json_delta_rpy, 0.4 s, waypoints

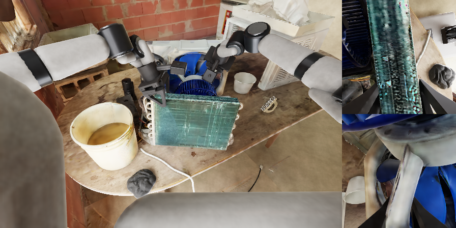R 689 -109 235, 49 4 -87, 42 86 28, 22. L 485 90 250, -14 -37 -92, -98 19 7, 45. Base. Camera 60 59 612, 70 2 -71, 0 -100 -2

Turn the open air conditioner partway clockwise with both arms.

{"right": {"position": {"x": -3.9, "y": -24.0, "z": -8.0}, "rotation": {"roll": -2.0, "pitch": 1.9, "yaw": -1.9}, "grip": 0.00}, "left": {"position": {"x": 23.9, "y": 18.1, "z": 18.0}, "rotation": {"roll": 1.5, "pitch": -4.4, "yaw": 3.0}, "grip": 0.00}, "base": {"forward": -1.7, "left": 14.2, "turn_left": -1.4}}
